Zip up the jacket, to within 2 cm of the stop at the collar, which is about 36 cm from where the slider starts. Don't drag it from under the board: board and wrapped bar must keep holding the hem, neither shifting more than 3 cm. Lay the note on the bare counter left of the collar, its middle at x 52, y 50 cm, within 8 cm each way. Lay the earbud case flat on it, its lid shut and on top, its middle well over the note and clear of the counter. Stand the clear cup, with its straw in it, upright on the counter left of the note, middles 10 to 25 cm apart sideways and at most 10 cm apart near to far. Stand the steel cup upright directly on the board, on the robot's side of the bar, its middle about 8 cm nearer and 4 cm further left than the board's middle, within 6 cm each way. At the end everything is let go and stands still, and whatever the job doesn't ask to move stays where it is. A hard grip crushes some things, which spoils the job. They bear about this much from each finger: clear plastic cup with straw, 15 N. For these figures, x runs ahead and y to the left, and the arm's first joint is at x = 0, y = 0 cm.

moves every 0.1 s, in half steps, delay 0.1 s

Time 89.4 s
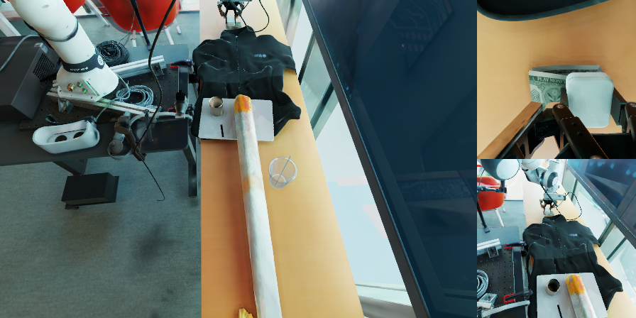C563 R490685553495600499400495493044e428568466

R533518517502504489490
R533516517502502489490
R533516515502502489490
R533516515501502492490
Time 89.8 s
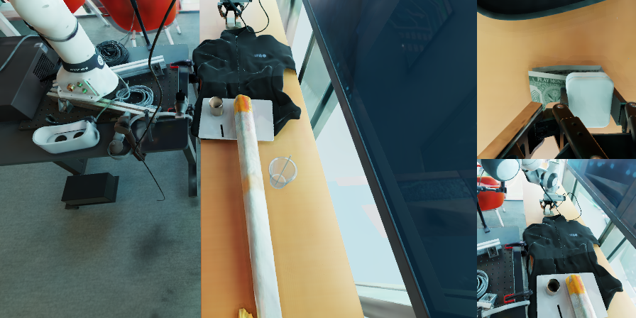C563 R491686553496600499400496493044e428569467

R531514513501504492490
R527506514503504493490
R522498510503502495490
R517496505
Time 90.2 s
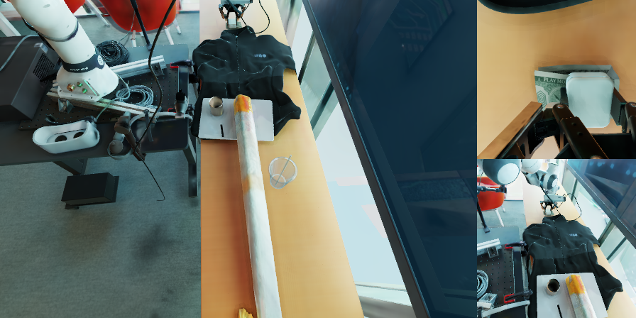C563 R493689554499600499400499494044e427572468

R512496502
R508496499
R504496499
R500496498
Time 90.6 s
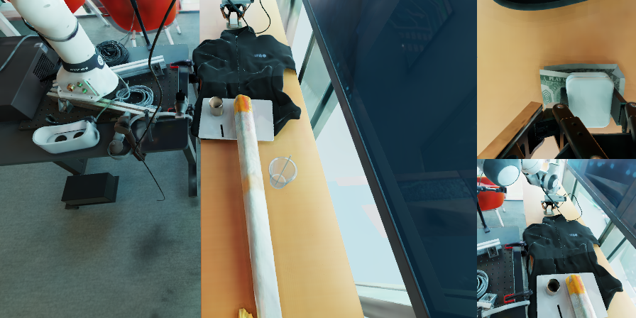C563 R495689555500600500400500494044e427573468

R500496498
R498496498
R498496498
R498496498
R498496498
R498496498
R498496498
R498496498
R498496498
R498496498
R498496498
R498496498
R498496498500500500540
R498498498500500500540
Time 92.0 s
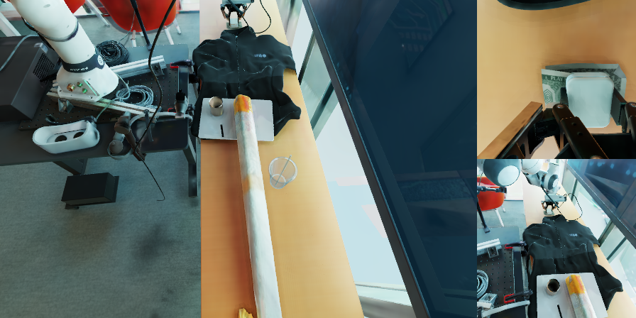C563 R495688555500600500400500494044e427573468

R496498499500500500540
R495500497498500502536
R495502497498500502527
R495502497498500502518
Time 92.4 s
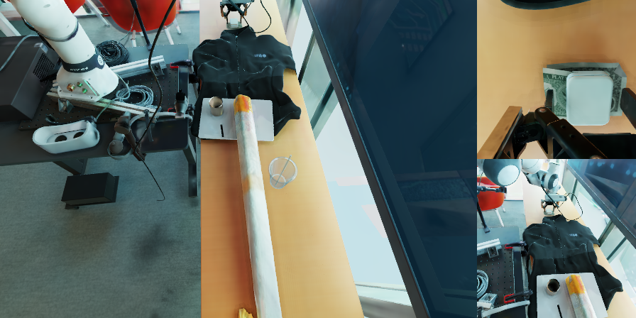C563 R495688555500600500400500494075e427573468

R495502497498500502509
R495502497
R498500498
R498500498
hold
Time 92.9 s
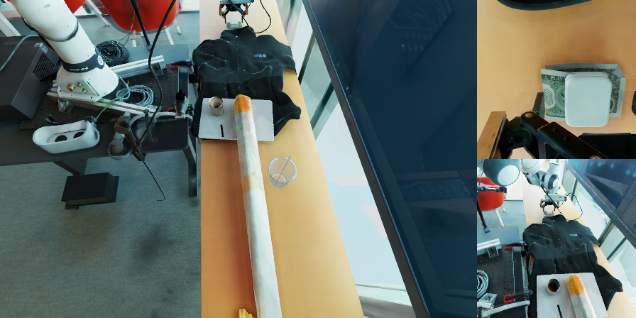C563 R495688555500600500400500494088e427573468

hold
hold
hold
hold
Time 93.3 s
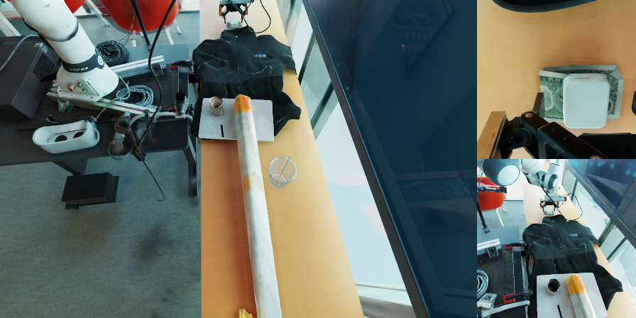C563 R494688554499600499400499494088e427573468

hold
R504478501
R506456501
R513434492
R515418481
R521424456
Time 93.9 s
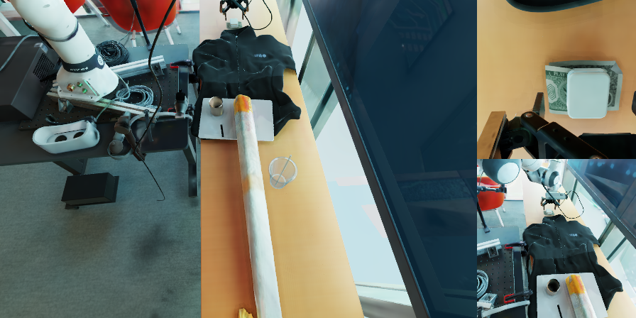C563 R496683555500600499400500494088e427570467

R522438436
R520458415
R521476405
R516484404
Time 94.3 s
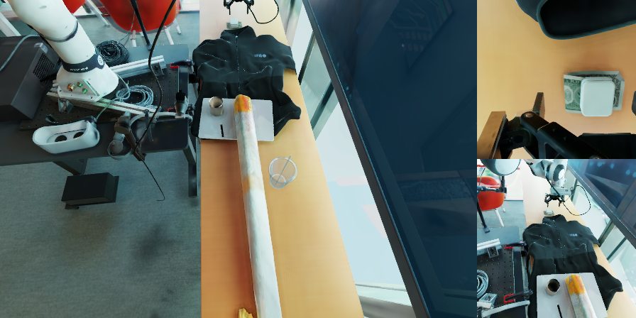C563 R502673547500600499400500494088e429562462

R517488406
R515488410500500498500
R514486413500502498500
R512486413497502496500
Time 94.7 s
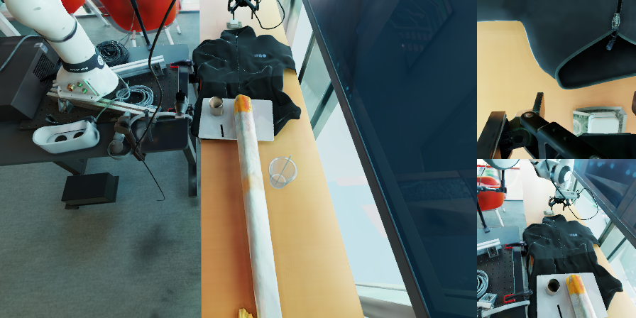C563 R507671532498600497400498494088e431556455

R512486413495502497500
R513488409491502495500
R513488407489502496500
R512490403487502494500
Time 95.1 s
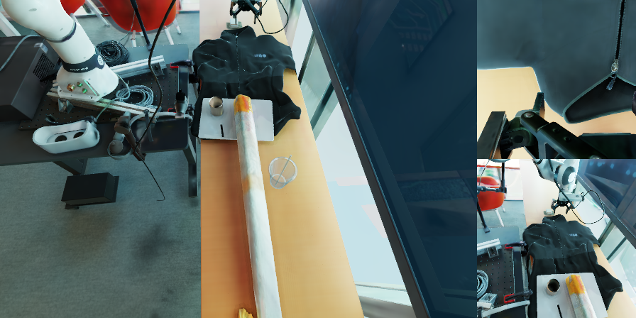C563 R510669519497600494400497496088e432551449

R512490401485502494500
R511488399483502495500
R511488397481502495500
R511488397481502495500
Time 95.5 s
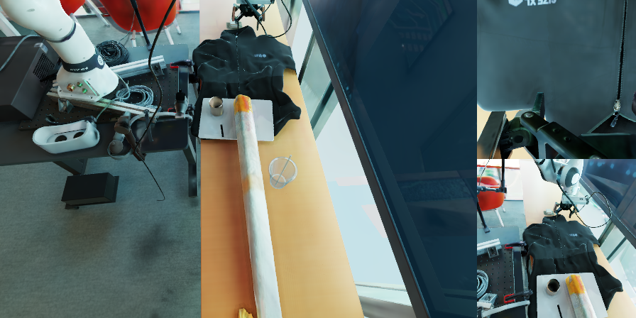C563 R512668505498599487400497498088e432546445

R511486397481502495500
R511486397481502495500
R511486397481500497500
R511486397481500497500
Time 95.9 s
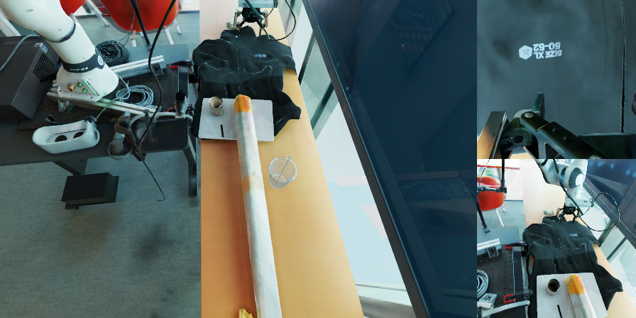C563 R514667491497598479400497501088e431543442

R513486398481500495500
R513488398481502495500
R514488400481502495500
R512486403481502495500
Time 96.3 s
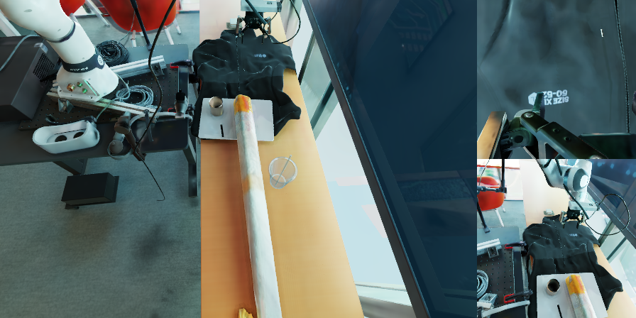C563 R516666476497596471400497503088e431541440

R514486402481500495500
R514486402481500497500
R516488402481500497500
R518490404479500497500
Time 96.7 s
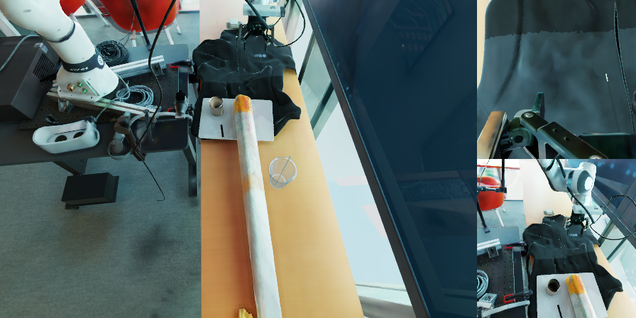C563 R519664461496593463400498505088e430540438

R521490405479500497500
R523492407477500498500
R527492408477500498500
R531492410477500498500
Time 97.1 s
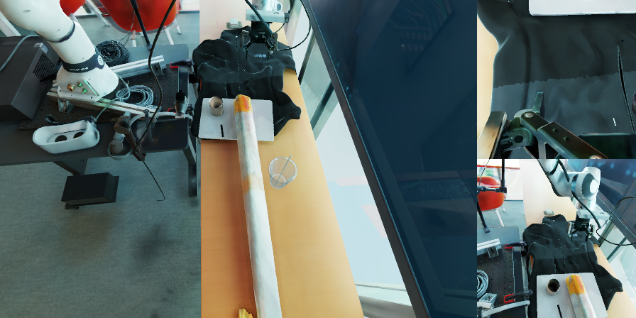C563 R520663446494588454400497507088e431540436

R538494411477500498500
R542498412475498498500
R546504413475498498500
R549510415475498498500
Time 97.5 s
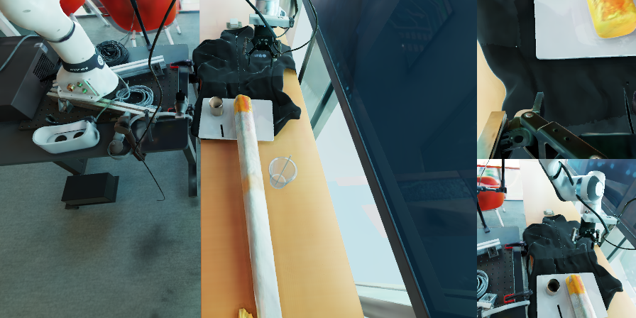C563 R522661431493583444400497509088e431541435

R549512417475500498500
R551512416475500498500
R551510418475500498500
R553510418473498498500
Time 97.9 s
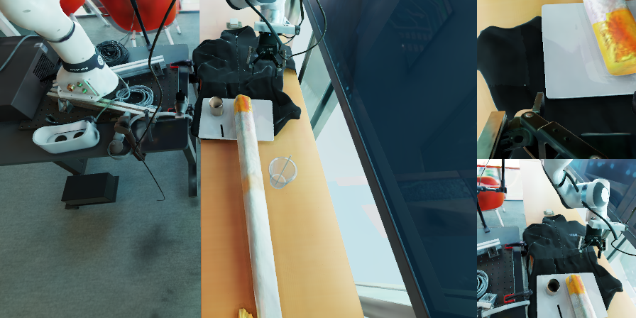C563 R526661417491576435401497511088e434545434

R553510416473498498500
R553510416473498498500
R553510418473498498500
R553508418473498498500
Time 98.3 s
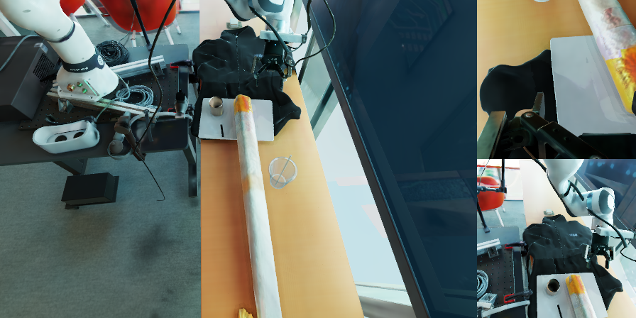C563 R529661403488568427401497513088e437551433

R553508418473498498500
R555508418473498498500
R555510416473498498500
R555512416473498498500
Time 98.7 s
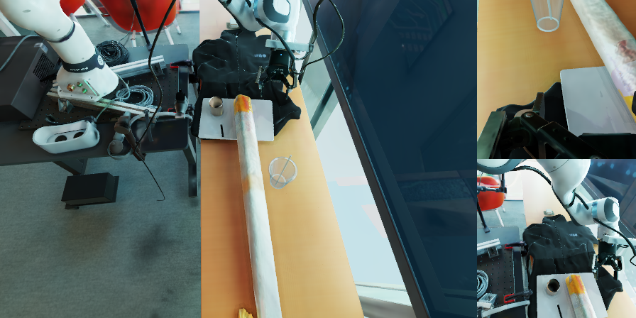C563 R533660389486558420401497515088e439558432

R553514414475498498500
R549520415477496498500
R546524413479496497500
R540530414482496499500
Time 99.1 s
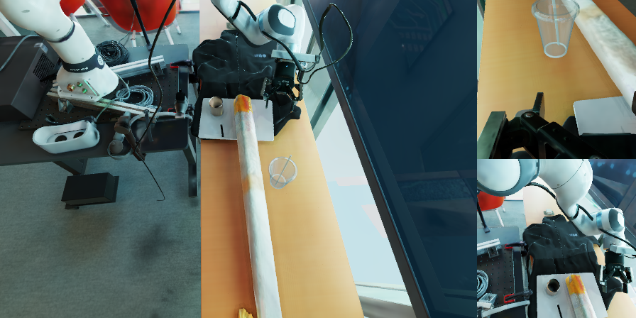C563 R536660375484549414401498517088e442567429

R537534417484496499500
R529542420488494498500
R524548423491494497500
R520554426493492495500
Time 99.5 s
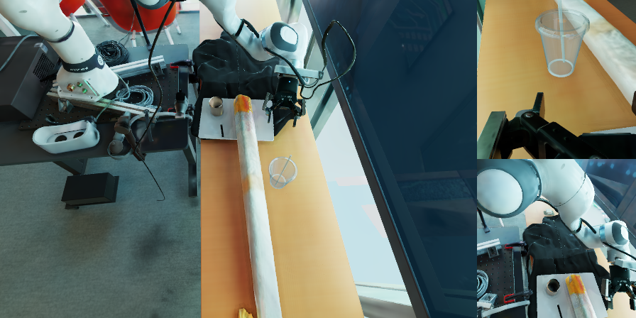C563 R537664361482544412402497519088e443576425

R522556427497490494500
R526544449497490494500
R527536453499490494500
R528530461499490494500
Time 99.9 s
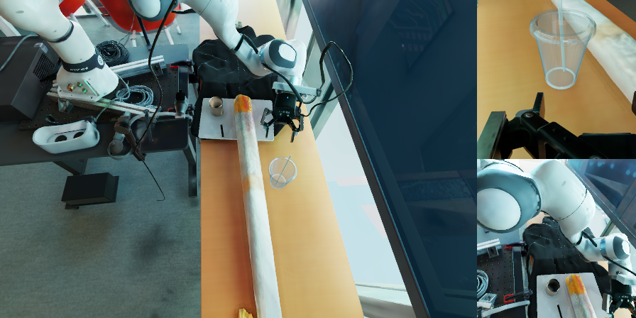C563 R535670349481542411402497520088e444581420

R530526462499488494500
R529524469499488494500
R528522473499488496500
R527522477499490496500
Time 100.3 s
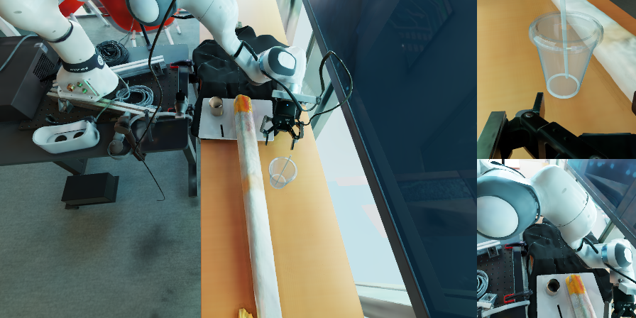C563 R534671343481542411402498520088e443582417

R528520483499490496500
R530520485499488496500
R530520485499488496500
R528520485499488494500
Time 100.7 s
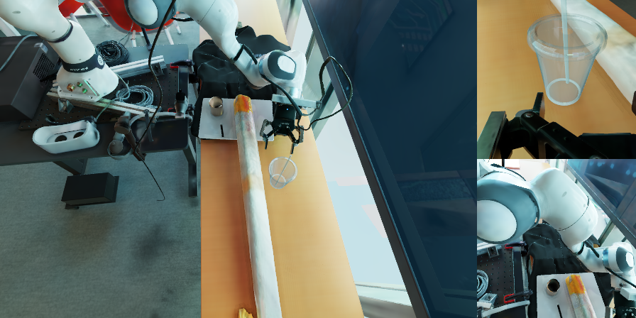C563 R534672340481543411402497520088e443583415

R528518485499488494500
R529518489497490496500
R528518495497490496500
R529518501499490496500
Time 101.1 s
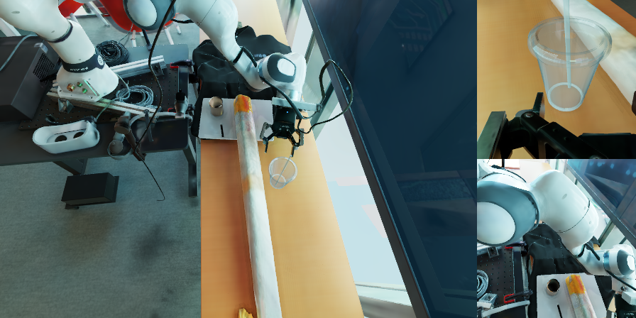C563 R534672337481542411402498519088e443583414

R527516506499490496500
R527516506499490496500
R527514506499490496500
R525514504499490496500
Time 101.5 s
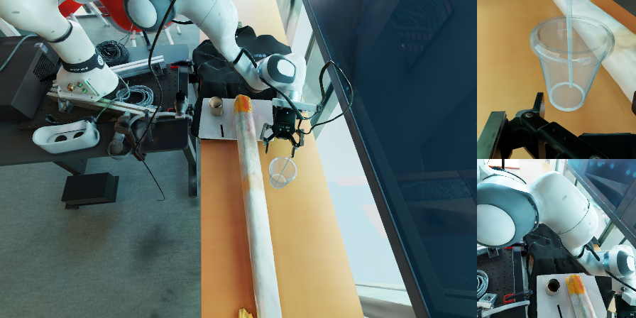C563 R535673337483543411402498518088e443584414

R517512503497494496500
R510508500
R504502499
hold
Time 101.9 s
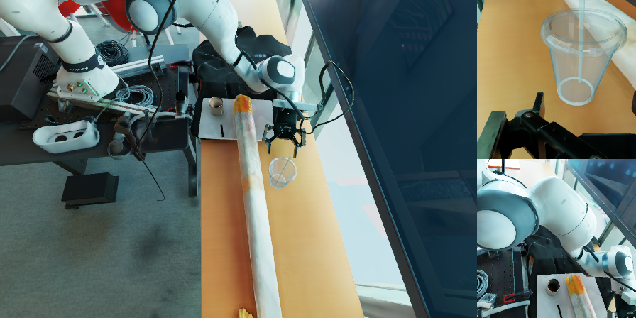C563 R537675337486542410401499515088e443586414

hold
R498496500
hold
hold
